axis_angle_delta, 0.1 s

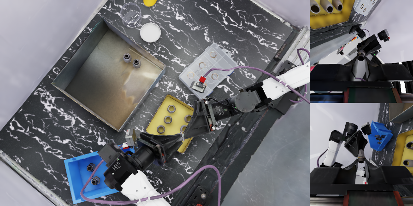R 206 93 226, 60 80 -4, 11 -13 -99, 25. L 218 129 230, -19 -87 -46, 58 -48 66, 25. Camera 274 166 1027, 8 -11 -99, -80 -59 0

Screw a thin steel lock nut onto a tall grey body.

right position: -0.4 -0.3 0.2; rotation: 0.56 -0.73 -0.40 2.8; gripper: 3.8
left position: -0.1 0.2 -0.1; rotation: 0.50 0.75 0.44 1.5; gripper: 0.0
